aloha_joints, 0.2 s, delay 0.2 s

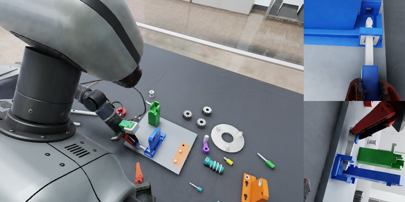R joints -47 134 -35 -152 -57 -25, 164 -64 82, 72 62 -30, 22 20 95, 79. L joints -3 138 -52 35 42 4, 271 37 37, -1 -71 -70, -100 -1 3, 11. Camera 4 -197 696, 57 33 -76, 50 -87 0
[-0.050, 2.401, -0.915, 0.616, 0.727, 0.070, 0.13, -0.822, 2.337, -0.605, -2.649, -0.988, -0.439, 0.94]

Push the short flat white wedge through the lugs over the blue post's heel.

[-0.051, 2.475, -0.927, 0.660, 0.764, 0.004, 0.00, -0.822, 2.337, -0.605, -2.649, -0.988, -0.439, 0.93]
